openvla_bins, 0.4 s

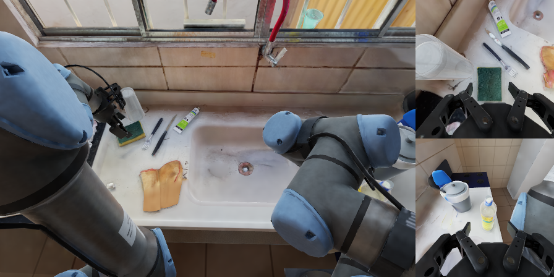R 366 113 569, 76 41 50, -10 84 -53, 88. L -302 -42 847, 31 37 88, 46 75 -48, 87. Camera 846, 0 -53 -85

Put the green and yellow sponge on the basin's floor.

128 128 128 128 128 128 255 128 138 147 128 128 129 242
